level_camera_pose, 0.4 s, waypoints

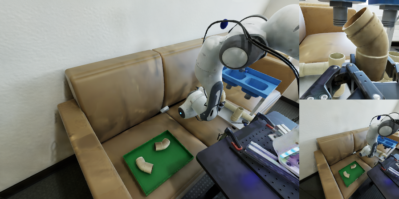R 530 618 739, 89 6 46, 46 -6 -88, 50. Camera 820, 5 66 75, 100 -7 0
R632654435589506546546494412050

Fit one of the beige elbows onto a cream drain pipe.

R643657461591504541540467415009
